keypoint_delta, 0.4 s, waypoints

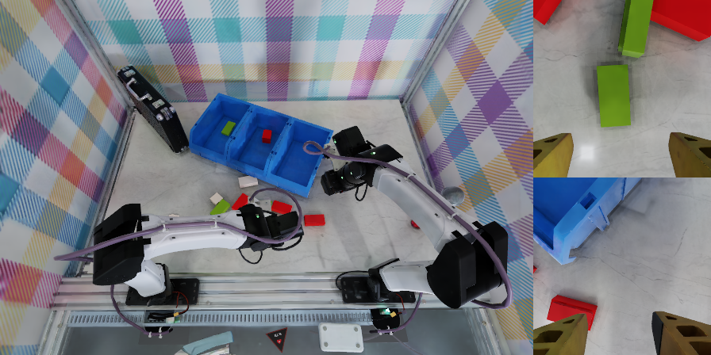R 194 712 386, -11 95 30, 94 -1 35, 44. L -22 767 253, 2 93 36, 100 -4 5, 63. Camera 852, -1 87 50, 100 1 0

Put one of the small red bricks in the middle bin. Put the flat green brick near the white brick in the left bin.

R500500500496499498504499501 L502518500488503508479494501
